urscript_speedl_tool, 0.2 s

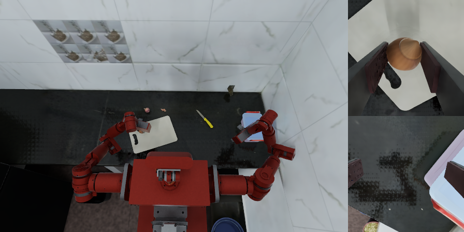R 399 1080 421, -2 97 23, 81 -11 57, 94. L -228 1142 482, 3 99 13, 96 0 -27, 34. Camera 1208, -1 89 46, 100 1 0

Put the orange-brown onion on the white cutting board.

speedl(in_tool([0.000, 0.000, 0.000, 0.00, 0.00, 0.00]), a=5) # right
rq_move(0) # right
speedl(in_tool([-0.060, -0.021, 0.115, 0.01, -0.02, -0.02]), a=5) # left
rq_move(193) # left
